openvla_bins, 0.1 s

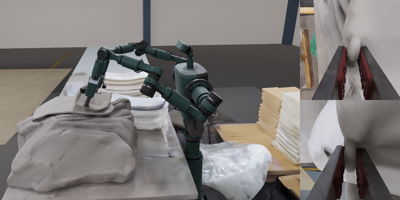R -367 -43 1950, -34 89 29, 5 33 -94, 9. L -331 20 1524, -34 89 30, -6 -34 94, 10. Camera 971, 0 -94 -34

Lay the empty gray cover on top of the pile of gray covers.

128 129 128 128 128 128 0 127 129 128 128 128 128 1
